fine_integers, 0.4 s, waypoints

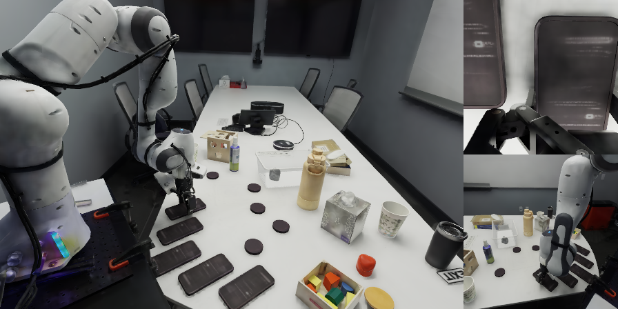R 408 176 5, -1 0 -100, -1 100 0, 77. Camera 83 -608 653, 52 74 -43, 83 -56 3
40790,17639,504,177,-31345,-66,7714

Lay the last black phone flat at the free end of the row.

40733,17599,933,190,-31409,-2,8820
